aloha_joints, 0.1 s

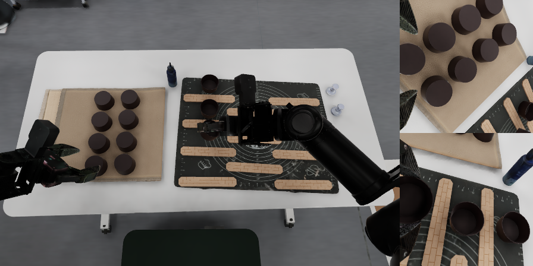R joints -43 -37 52 -90 -109 47 -39, 490 -55 64, 32 44 -84, 17 -90 -40, 61. L joints -13 85 -37 -120 71 34 -4, 386 292 84, 40 -39 -83, -61 -79 8, 79. Camera 152 -1 854, 38 -3 -93, -2 -100 2
[-0.224, 1.483, -0.644, -2.096, 1.236, 0.586, -0.076, 0.85, -0.747, -0.648, 0.907, -1.573, -1.902, 0.814, -0.688, 0.66]

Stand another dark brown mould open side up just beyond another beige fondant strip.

[-0.265, 1.437, -0.635, -2.136, 1.213, 0.725, 0.002, 0.86, -0.757, -0.635, 0.945, -1.605, -1.831, 0.810, -0.725, 0.54]
